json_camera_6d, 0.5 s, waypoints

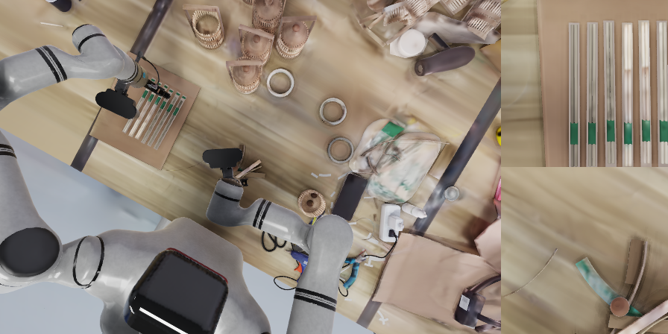R -53 44 874, -1 -7 100, 100 -3 0, 37. L -291 -239 828, 0 -6 100, -87 -50 -3, 65. Camera 961, 0 6 -100
{"right": {"position": [-0.053, 0.044, 0.874], "rotation": [-0.030, -0.997, -0.067, 1.000, -0.031, 0.005], "gripper": 0.037}, "left": {"position": [-0.291, -0.239, 0.828], "rotation": [-0.499, 0.865, 0.052, -0.867, -0.498, -0.031], "gripper": 0.065}}

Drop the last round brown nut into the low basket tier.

{"right": {"position": [-0.056, 0.004, 0.932], "rotation": [-0.027, -0.997, -0.066, 1.000, -0.028, 0.008], "gripper": 0.037}, "left": {"position": [-0.291, -0.239, 0.828], "rotation": [-0.499, 0.865, 0.052, -0.867, -0.498, -0.031], "gripper": 0.065}}
